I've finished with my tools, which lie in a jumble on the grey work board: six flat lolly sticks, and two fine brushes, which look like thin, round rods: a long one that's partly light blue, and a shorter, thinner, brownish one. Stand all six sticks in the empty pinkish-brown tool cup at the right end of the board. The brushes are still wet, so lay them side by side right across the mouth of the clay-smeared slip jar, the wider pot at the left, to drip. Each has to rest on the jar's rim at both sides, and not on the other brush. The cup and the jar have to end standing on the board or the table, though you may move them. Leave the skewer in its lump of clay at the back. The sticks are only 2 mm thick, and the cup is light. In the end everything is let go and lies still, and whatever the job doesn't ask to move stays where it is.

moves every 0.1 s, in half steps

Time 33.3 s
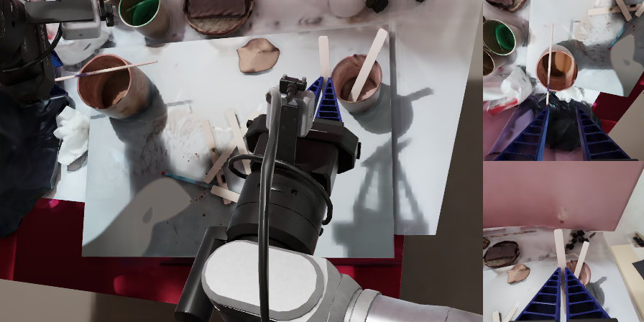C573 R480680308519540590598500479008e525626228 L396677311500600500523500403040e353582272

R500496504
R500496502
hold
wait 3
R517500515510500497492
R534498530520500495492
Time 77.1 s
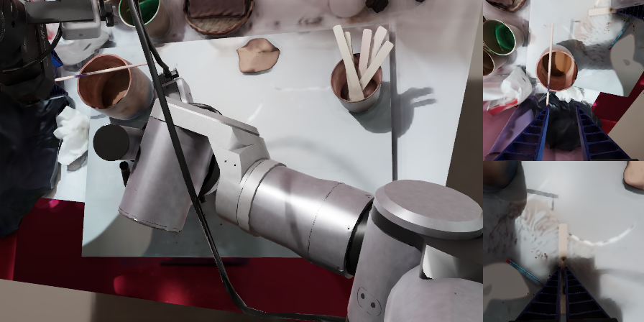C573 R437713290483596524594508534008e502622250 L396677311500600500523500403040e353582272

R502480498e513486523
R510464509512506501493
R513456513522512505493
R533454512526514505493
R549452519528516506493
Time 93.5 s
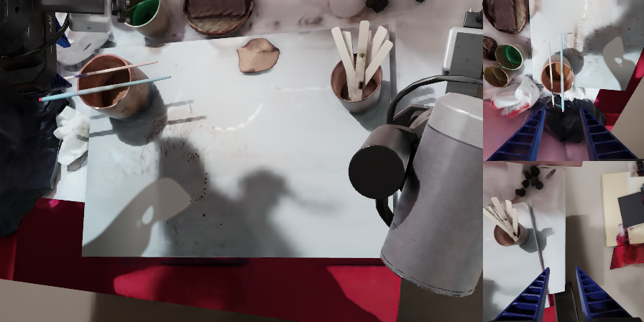C573 R516676290509590542598500480039e563592231 L403667312500600500509500400050e356582274

hold
hold
hold
hold
hold
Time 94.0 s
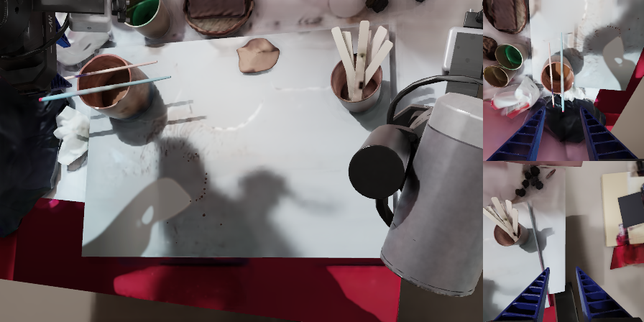C573 R516676290509590542598500480039e563592231 L403667312500600500509500400050e356582274

done
